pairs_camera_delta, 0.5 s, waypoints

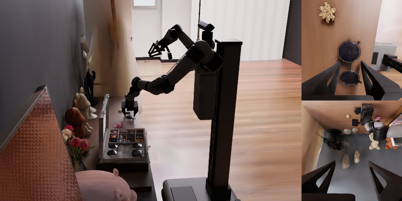R -2 -295 2088, -78 61 14, 8 32 -94, 89. L -136 97 2125, -4 81 58, 99 -6 16, 55. Camera 838, 0 -94 -34

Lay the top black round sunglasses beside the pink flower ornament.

L: position x=+3 y=-52 z=-80 rotation rx=-1.1 ry=+0.1 rz=+1.8 grip=+2
